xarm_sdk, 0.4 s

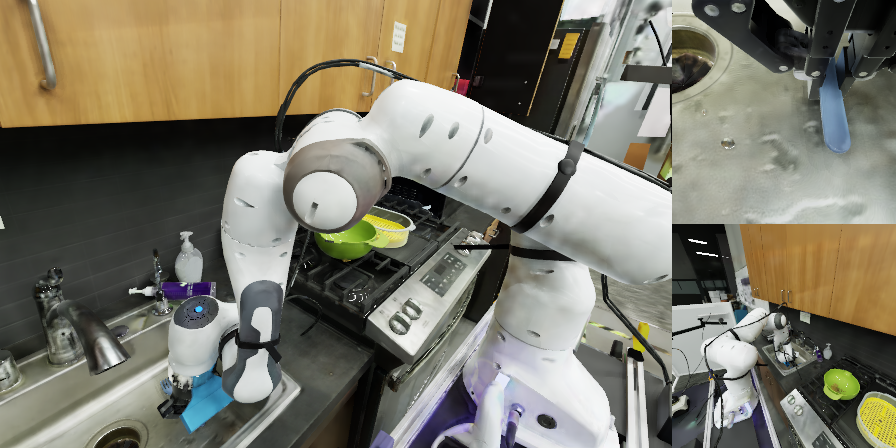R 523 309 15, 24 0 -97, 0 -100 0, 14. Camera 0 515 727, 56 -72 -41, -76 -64 9
arm.set_servo_cartesian([523.2, 308.7, 15.3, 179.8, -14.1, 0.2])
arm.set_gripper_position(138)

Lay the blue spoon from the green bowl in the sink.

arm.set_servo_cartesian([525.1, 308.7, 14.2, 179.7, -15.3, 1.0])
arm.set_gripper_position(383)
